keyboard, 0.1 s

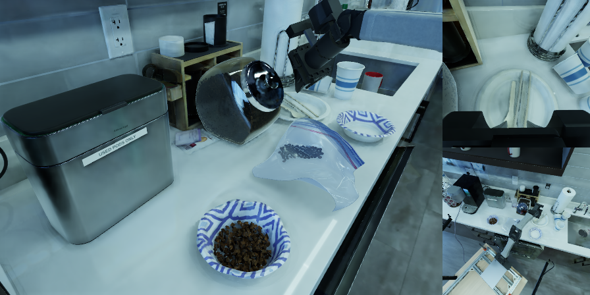R 244 298 786, -27 69 67, 85 -15 50, 34. Camera 395, 0 54 84, 100 0 0

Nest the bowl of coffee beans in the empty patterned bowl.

> a4 r11 s15 i1 q3 l2 z6
